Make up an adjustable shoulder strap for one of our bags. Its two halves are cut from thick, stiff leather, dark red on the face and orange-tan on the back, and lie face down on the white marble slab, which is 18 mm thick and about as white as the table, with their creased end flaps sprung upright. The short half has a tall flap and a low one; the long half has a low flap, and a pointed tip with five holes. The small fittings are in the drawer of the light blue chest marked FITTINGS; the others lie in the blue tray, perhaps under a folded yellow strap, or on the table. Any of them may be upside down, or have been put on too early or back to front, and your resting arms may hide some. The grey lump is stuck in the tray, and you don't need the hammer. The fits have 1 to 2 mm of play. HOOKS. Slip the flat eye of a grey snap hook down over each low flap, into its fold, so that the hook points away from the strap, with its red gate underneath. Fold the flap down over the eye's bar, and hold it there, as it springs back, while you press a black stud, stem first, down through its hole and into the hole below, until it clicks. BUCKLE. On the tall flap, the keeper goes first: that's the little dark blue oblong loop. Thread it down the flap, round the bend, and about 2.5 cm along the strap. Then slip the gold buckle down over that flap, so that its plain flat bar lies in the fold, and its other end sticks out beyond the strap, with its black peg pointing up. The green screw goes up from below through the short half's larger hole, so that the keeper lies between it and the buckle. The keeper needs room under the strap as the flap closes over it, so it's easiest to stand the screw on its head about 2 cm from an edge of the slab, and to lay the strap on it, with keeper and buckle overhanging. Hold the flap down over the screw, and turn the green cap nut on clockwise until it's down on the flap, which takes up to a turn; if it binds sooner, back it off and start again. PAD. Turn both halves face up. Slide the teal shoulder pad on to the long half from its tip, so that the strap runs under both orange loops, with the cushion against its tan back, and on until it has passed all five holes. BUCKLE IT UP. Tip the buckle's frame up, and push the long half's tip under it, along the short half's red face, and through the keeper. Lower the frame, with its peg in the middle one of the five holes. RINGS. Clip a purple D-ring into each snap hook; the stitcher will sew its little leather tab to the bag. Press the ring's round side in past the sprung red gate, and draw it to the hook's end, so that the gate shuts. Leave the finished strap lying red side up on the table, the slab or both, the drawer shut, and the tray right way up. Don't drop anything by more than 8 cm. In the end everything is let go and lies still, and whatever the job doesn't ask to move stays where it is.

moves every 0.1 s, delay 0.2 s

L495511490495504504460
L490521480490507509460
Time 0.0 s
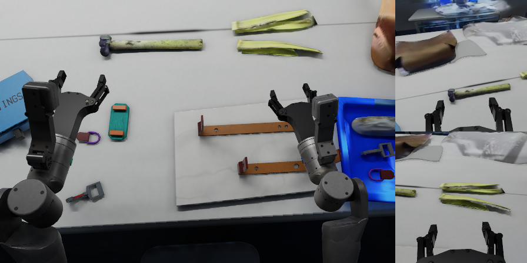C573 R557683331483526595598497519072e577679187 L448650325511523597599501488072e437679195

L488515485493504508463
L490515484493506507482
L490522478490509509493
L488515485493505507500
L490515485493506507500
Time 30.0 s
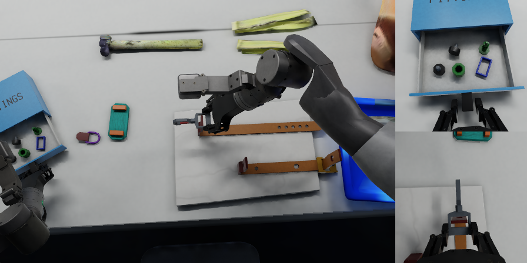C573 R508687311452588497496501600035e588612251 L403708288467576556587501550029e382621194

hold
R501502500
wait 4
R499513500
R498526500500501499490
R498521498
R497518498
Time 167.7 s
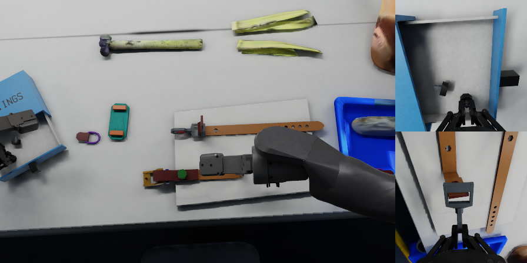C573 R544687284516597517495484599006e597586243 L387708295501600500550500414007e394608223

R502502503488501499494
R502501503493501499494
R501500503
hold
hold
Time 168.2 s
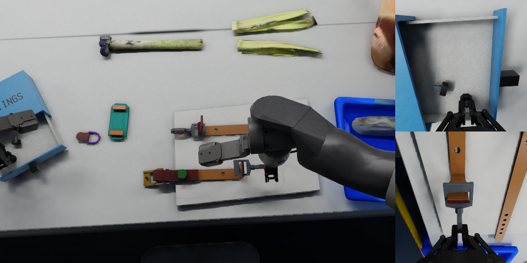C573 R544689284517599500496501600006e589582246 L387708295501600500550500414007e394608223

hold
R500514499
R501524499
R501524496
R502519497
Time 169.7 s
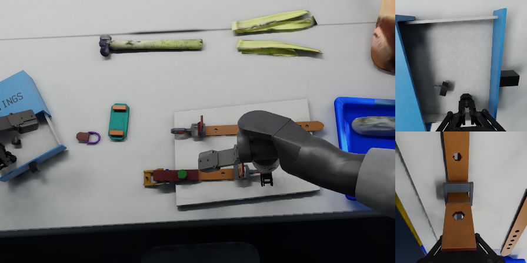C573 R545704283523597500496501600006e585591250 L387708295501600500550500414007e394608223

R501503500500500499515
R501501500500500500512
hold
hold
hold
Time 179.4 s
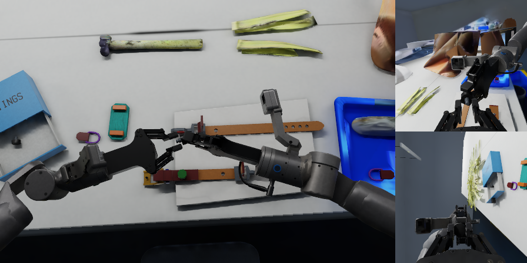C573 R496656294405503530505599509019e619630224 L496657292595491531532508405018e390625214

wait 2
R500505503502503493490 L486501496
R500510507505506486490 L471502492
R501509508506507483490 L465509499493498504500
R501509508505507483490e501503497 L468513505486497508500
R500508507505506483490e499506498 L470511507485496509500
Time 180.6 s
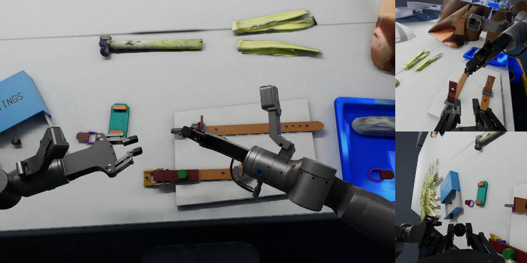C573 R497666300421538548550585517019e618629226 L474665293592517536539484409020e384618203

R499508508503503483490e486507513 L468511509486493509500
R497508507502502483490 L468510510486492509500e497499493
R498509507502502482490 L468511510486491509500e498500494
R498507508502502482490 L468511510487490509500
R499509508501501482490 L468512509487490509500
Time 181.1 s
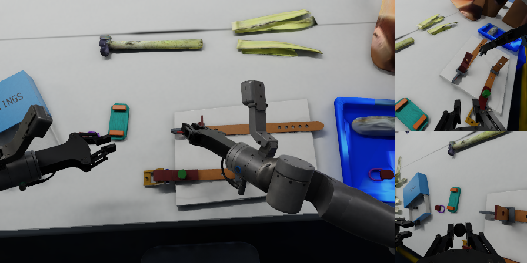C573 R498672304440558555576562518019e611629233 L459671296583541538553467422020e382615199

R499509509501501481490 L468510510488490509500
R499509509501501481490e473499520 L468510510488489509500
R498508508500500481490e471499519 L469510510488489508500
R499509508499500482490 L470510510489488508500
R499509509499500482490 L469510510489488509500
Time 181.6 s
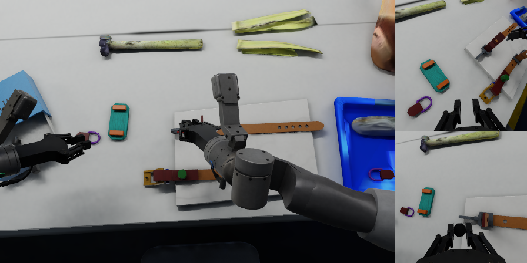C573 R498678308464574558593532517019e599627243 L443679299567563539571459443020e382613199

R499510509498500481490 L470510509490488509500
R499509509498500481490 L469510510490487509500
R499504506499500489490 L469511509490487509500
R499501502e494487505 L469510510491487509500
Re500486503 L469511509492486510500
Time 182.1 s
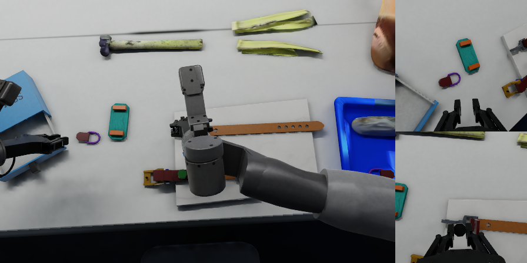C573 R498683312489582556599502517019e584623251 L427686302548580536587462470020e383613203

R502498502 L469511509492486510500
L470511508493486509500
L469511509493486509500
L468512508493486510500
L469512508494485510500
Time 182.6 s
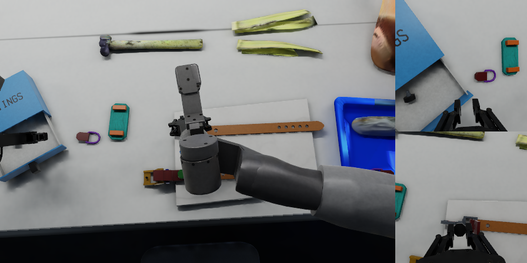C573 R498683312491582556599500516019e582620252 L411692305525591532597474499020e386613208

Re500490502 L481506505497491506500
Re500489502 L483506505498493506500
R501498501 L481507505497491507500
L481507505497490506500
L488503504499494504500
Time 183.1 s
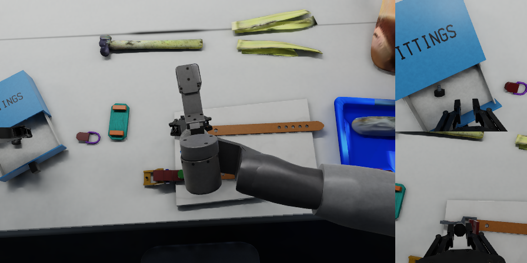C573 R499683312491582556599500516019e582618252 L398697308505596526597489522020e389613214

L490503503499496503500
L490504503499495503500
L489504503499495504500
L491504501499496503500
L492504501499496503500
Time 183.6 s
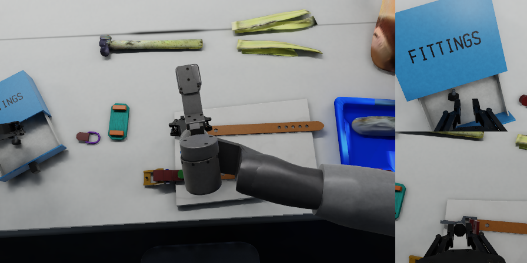C573 R499683312491582556599500516019e582617252 L393699309497597524595495530020e391613218

Re500494501 L491504501498496503500
Re500494501 L493504501498497502500
L493503501499497502500
L496502500
hold
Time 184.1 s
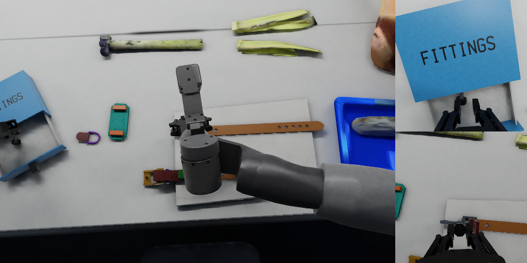C573 R499683312491582556599500516019e582616253 L389700310492597522593500536020e393614220

hold
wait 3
R507502501 L498510500496502499500
R515503502499499500490 L498521501493505498500
R522505502 L498523502495503498500
R522505502 L498520502
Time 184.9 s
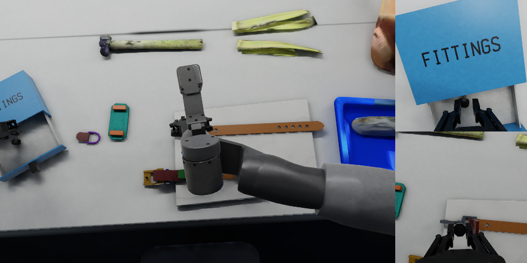C573 R500683312490583556599500517019e583616252 L388703310493598518594501535020e394615222

R521507500 L497511500499500500480
R521508500 L499504499500500500480
R520511500 L500500500500500500489
R519514499 L500499500500500500493
R516518498 L500499500500500500493
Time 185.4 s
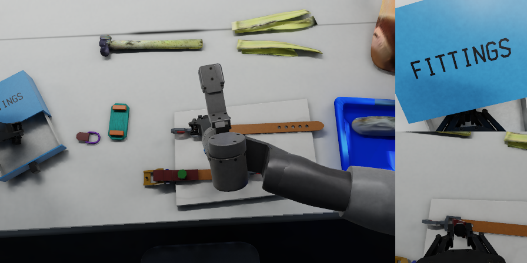C573 R509686313490582556599500517019e591616249 L388710310494599516594500533007e399618227

R513520498 L500499500500500500493
R509521499
R506520499
R504515499
R503512500
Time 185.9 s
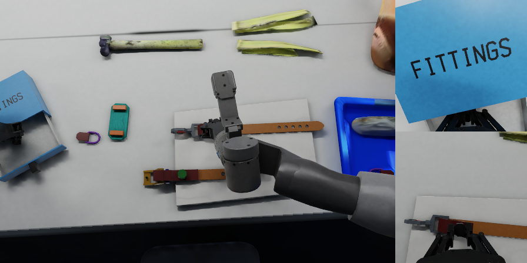C573 R515694313490583556598500518019e595618247 L388710310494599515594501533007e399618227

R501512500
R501511499
R501510499
R501508501
R501508500
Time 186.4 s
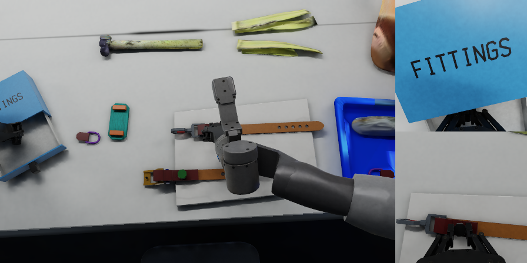C573 R515699313490583555598500517019e595621247 L388710310494599515594501533007e399618227

R500507500
R500508500
R500508500
R500505500
R500502500
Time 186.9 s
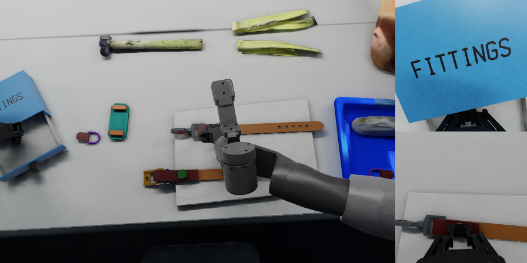C573 R515702313490583555599500517019e594622247 L388710310494599515594501533007e399618227

hold
hold
R500503500
R500504500500501500490
R500505500
R500505500
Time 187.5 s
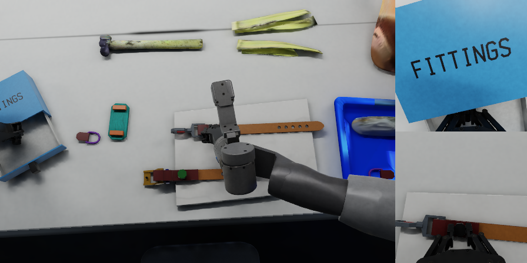C573 R515703313490583555599500517019e593623247 L388710310494599515594501533007e399618227

R501505500
R501507499
R501507498
R502506498
R502506497
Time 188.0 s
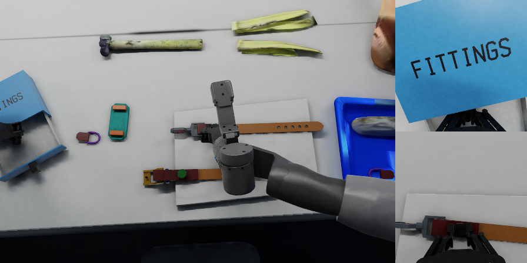C573 R515704314491582556599500516019e593623247 L388710310494599515594501533007e399618227

R502506497
R502506497
R502506497
R502506497
R502506497
R502506497
R502506497
R502506497
R502506497
R502506497
R502504497
R502501497
R502499497
R501497498
R501499499
R500502500
R500504500
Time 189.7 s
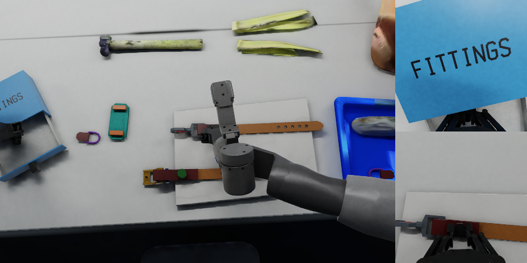C573 R515703313491583556599500516019e593623247 L388710310494599515594501533007e399618227

R500505500
R500505499
R501506499
R501504499
R501504499
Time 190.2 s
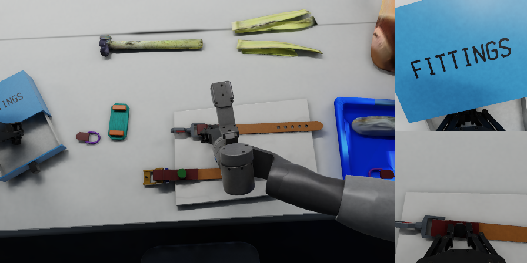C573 R515704314491583556599500516019e593623247 L388710310494599515594501533007e399618227

R501504499
R501504498
R501503498
R501503498
R501504498
R501504498
R501503498
R501503498
R501504498
R501504498
R501503498
R501502498
R501500498
R501500498499500500514
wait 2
R499501498499500500494
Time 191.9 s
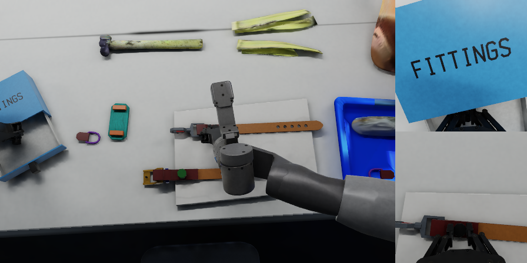C573 R515704314491582556599500516025e593623247 L388710310494599515594501533007e399618227

R499501498499500500492
R500501499500500500494
hold
hold
hold
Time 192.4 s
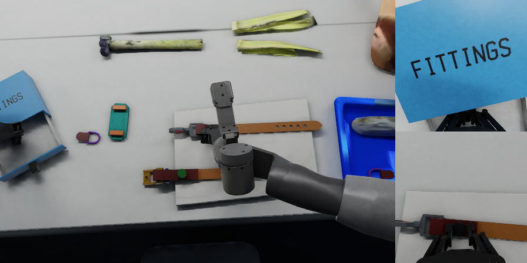C573 R515704313491583555599500516023e593623247 L388710310494599515594501533007e399618227

hold
R501497500
R501494500
R500495501
R499496502
R499498501
R499498501
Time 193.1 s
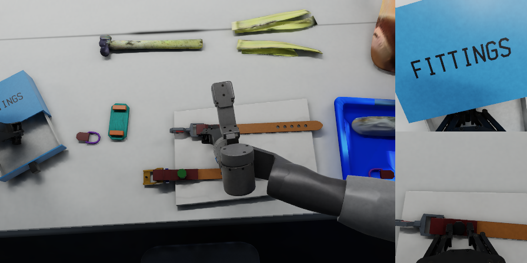C573 R515704313491583555599500516023e593623247 L388710310494599515594501533007e399618227

R499498501
R499498501
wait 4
R501487492 L500494499
R502475483 L500487498
R501477487502491500511 L501482498
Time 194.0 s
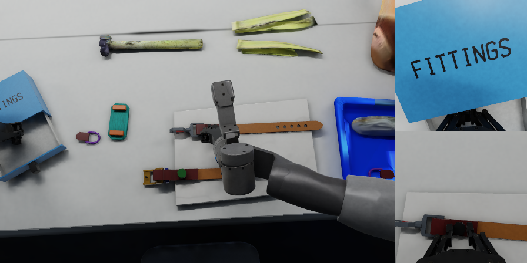C573 R516702312492583555599500515023e595622247 L388709310494599515594501533007e398617226

R501486493504484499511 L501482498
R505492495505483498507 L501489500
R503492494505482498500 L500496501
R504493494505482498500
R504492494506483498500
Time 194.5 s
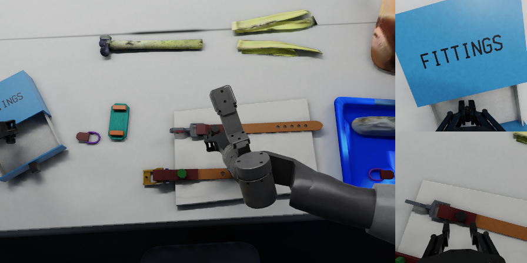C573 R515694308480580557593497537033e602617244 L388703309494599515594501533007e396615225

R504493494507483498500
R504493494507483498500
R504493494507483498500 L510488499502499497493
R504492494507484498500e516498485 L519476498504497495493
R504496496504491498500e510502490 L513481500503498497493
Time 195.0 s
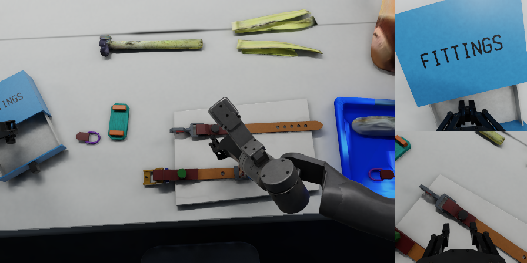C573 R516690305463573557576489564033e611613238 L389702309495599516594500534007e396615224

R503498496504493499500 L519490499504498495493
R500497495505490499500 L530494497506496492493
R502497495505490499500 L534492495507496491493
R502494497506490499500 L535492495507496490493e487527477
R502495496507489499500 L537494494507496489493
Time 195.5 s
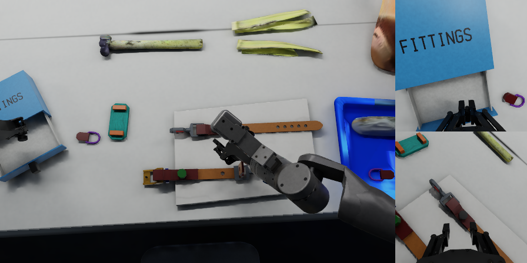C573 R517687303454569556562480576033e616612233 L400695309504597524591487539007e391614217

R502495496507490499500 L537496494506496489493
R503496495507490499500 L537495494505496489493e498533482
R502495495507490500500 L537495493505496488493
R503496496507490499500 L537495493506496488493
R502495496507490499500 L536495493505496489493
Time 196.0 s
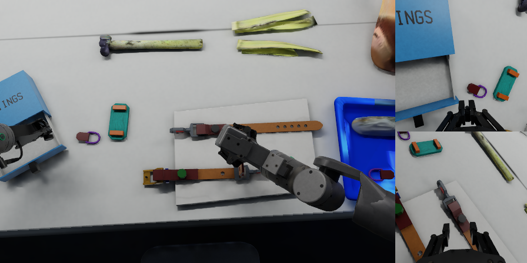C573 R517684301444562555546469583033e620609229 L418690308518591537584466543007e387627207

R502495496508491499500 L536495493505496489493
R503496497508491499500 L536495494505497489493
R502496495508490500500 L536495494504497489493
R503495496508491500500 L536494494504497488493e504518489
R503496496508492499500 L537495493504497488493
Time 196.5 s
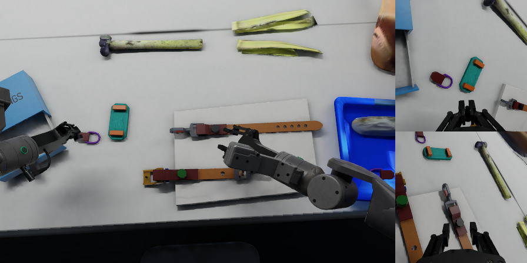C573 R517681299435555552530456585033e622608226 L436686306532581548572446543007e388637200

R503496497508492499500 L536495493504497488493
R503496496509491499500 L537494494504497488493
R503496496509491499500e505505492 L536494494504498488493e512527490
R503496496509492500500e504506492 L537494494504498488493e517533489
R503496496509493500500 L538495493503498487493
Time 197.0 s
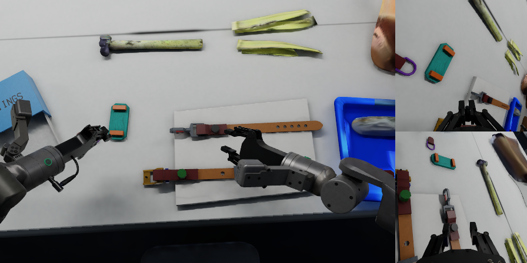C573 R518678297427547549516442580033e624608223 L454682305544569558556429542007e390644195

R502497496509492500500 L536494493503498488493
R502497496509492500500 L535494494503498488493e522530489
R503497496509493500500 L537493494503498487493e528536488
R503497495509493500500 L537493493503498486493
R503497496510493500500 L536493494503499487493
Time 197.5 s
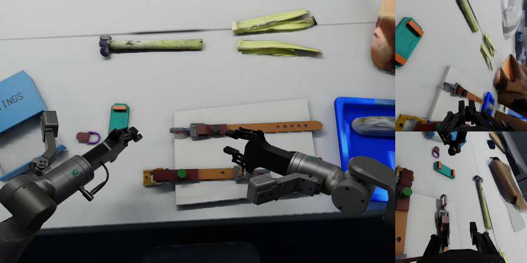C573 R518674296419538545506429570033e626610220 L471679304555553564539416537007e399658191

R503497496510493500500 L536494494503499487493e530526489
R503498495509493500500 L536494494503499487493e534528488
R503498495510494500500 L537493493502500486493
R503497496511494500500 L536492494502500487493
R502497495510494500500 L535494494502500488493
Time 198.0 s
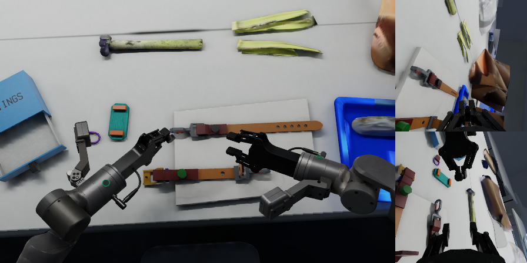C573 R519671294413529541498417556033e626610219 L490674302564535569517407531007e413671187

R502500497505497500500 L521499496501500493493e524513492
R502500497504497501500 L517500496500500494493e524512492
R501499497506496501500 L518497498500499492493
R501499497505497500500 L520497497501500493493
R500499497504497500500 L516500497500500494493
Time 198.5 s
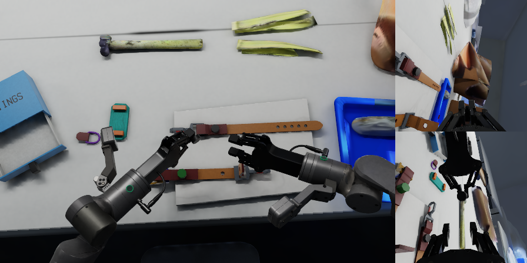C573 R519669292410522537496410543033e627611219 L503671301568521570502404527007e424677184

R501499497504498500500 L513500497500500495493
R501500498503499500500 L510501498500500496493
R501500498502499500500 L509500498
R501500498502498500500 L507501498500500498493e511504496
R501498497506496501500 L505500499e509503496
